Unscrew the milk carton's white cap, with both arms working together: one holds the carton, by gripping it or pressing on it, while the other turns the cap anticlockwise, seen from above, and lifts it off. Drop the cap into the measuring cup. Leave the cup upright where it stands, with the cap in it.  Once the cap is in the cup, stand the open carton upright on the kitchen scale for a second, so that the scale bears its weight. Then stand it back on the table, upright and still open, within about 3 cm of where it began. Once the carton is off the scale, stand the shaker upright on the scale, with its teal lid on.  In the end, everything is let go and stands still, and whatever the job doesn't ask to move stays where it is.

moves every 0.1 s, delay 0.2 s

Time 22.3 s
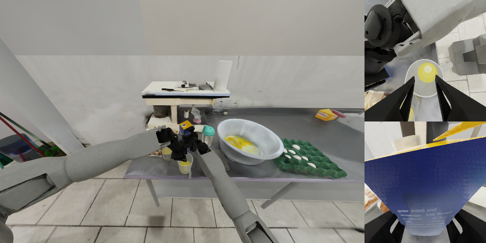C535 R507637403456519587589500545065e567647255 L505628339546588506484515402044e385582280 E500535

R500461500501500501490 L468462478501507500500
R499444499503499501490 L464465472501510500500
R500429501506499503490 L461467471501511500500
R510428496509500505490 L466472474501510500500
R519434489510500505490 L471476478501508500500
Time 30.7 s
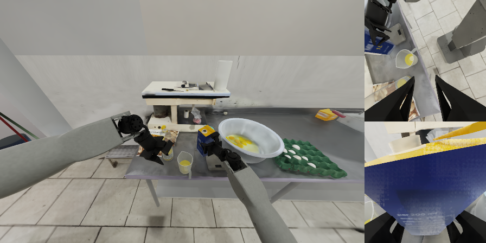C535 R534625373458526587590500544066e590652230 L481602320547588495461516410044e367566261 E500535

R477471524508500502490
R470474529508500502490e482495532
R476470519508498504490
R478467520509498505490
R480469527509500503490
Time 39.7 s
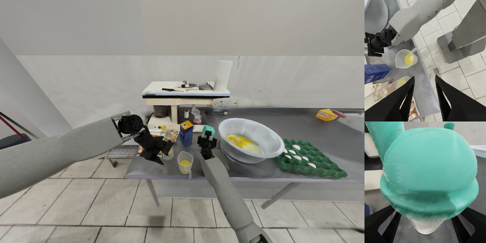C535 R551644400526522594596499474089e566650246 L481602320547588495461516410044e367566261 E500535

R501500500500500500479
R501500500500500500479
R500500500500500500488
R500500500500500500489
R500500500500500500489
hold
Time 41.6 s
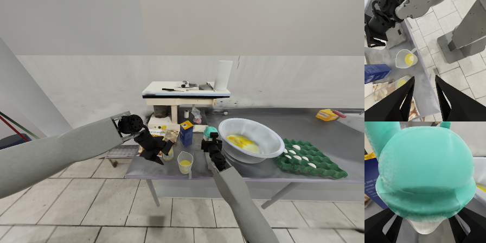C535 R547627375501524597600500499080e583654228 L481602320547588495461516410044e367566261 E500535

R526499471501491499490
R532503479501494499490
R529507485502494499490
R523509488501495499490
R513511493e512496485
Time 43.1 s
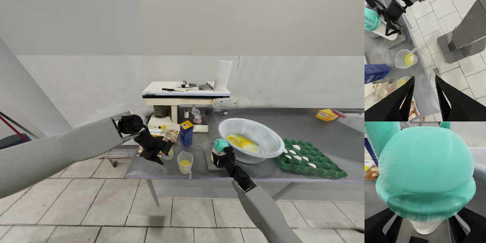C535 R561640361484524596599499517080e605650209 L481602320547588495461516410044e367566261 E500535

hold
hold
hold
R500500500501500500514
R500500500500500501511
R499500500500500500509
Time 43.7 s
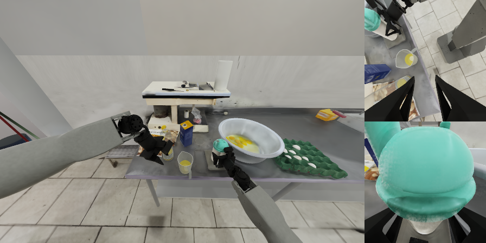C535 R561640361484523596599499517081e604650209 L481602320547588495461516410044e367566261 E500535

hold
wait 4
R502498489
R504495477
R504494469
R507498468
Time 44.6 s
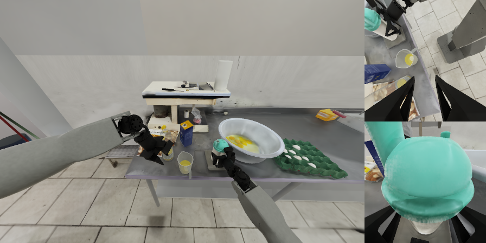C535 R560637358483521596599500517089e605649205 L481602320547588495461516410044e367566261 E500535

R507495466
R507491467
R505492471
R504494476
R504495480
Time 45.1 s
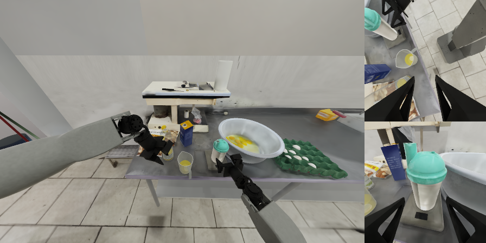C535 R563633343483521596598499517089e609646192 L481602320547588495461516410044e367566261 E500535

R504495483
R503496486
R503497489
R503497491
R502498492
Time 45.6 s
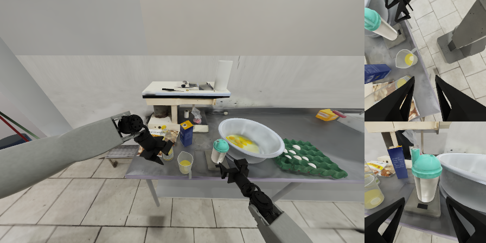C535 R564631336483522596598499517089e611644185 L481602320547588495461516410044e367566261 E500535

R502498493e498498491
R502498493
R502497493
R500498495
R501500498
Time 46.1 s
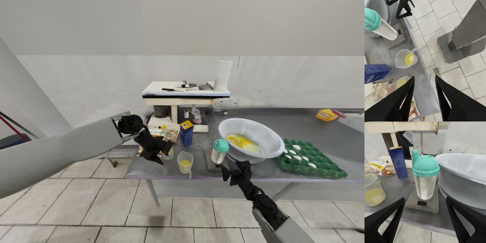C535 R565630333484522596599499517089e611642182 L481602320547588495461516410044e367566261 E500535

hold
hold
hold
hold
hold
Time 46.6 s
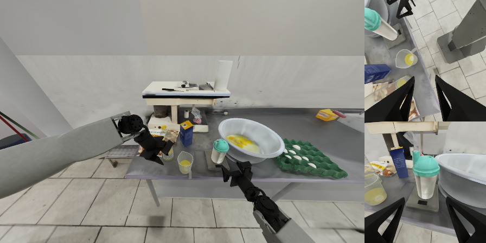C535 R565629332484522596599499517089e611642181 L481602320547588495461516410044e367566261 E500535

hold
hold
hold
hold
hold
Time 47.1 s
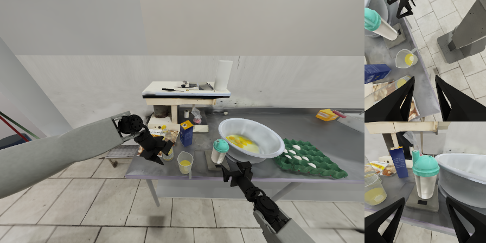C535 R565629332484522596599499517089e612642181 L481602320547588495461516410044e367566261 E500535

hold
hold
hold
hold
hold
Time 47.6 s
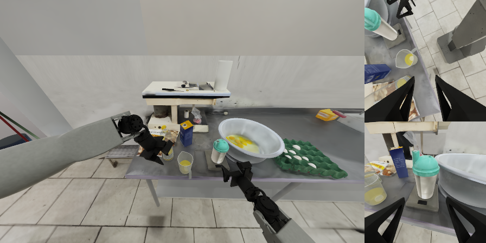C535 R565629332484522596599499517089e612642181 L481602320547588495461516410044e367566261 E500535

done
